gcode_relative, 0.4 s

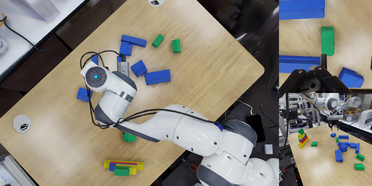R 702 134 161, 2 -1 -100, -73 68 -2, 61. Camera 520 119 1339, 5 -5 -100, -71 -70 0

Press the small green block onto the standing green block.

G91 G1 X8.5 Y-5.9 Z-42.0 A0.0 B0.2 C0.2 S60.2
